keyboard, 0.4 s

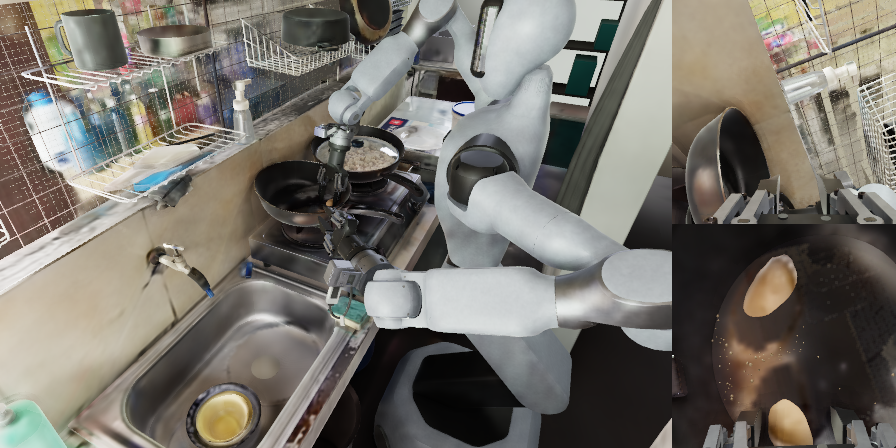R -25 691 1108, -20 95 -26, -73 4 68, 52. L -27 511 781, -42 -1 91, 32 -94 14, 30. Camera 998, 0 57 82, 100 0 0

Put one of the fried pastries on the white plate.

R> a1 f1 i1 j1 x8
